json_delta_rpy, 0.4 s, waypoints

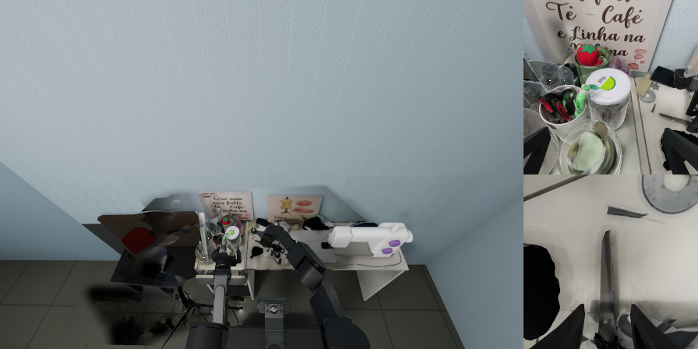R 539 44 19, 8 21 -98, 94 -35 0, 40. L 439 234 168, 93 1 -38, 2 -100 2, 99. Camera -42 7 1292, 67 4 -74, 2 -100 -3

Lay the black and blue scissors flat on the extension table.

{"right": {"position": {"x": -0.5, "y": 2.9, "z": -10.7}, "rotation": {"roll": 0.0, "pitch": 0.2, "yaw": 0.5}}}
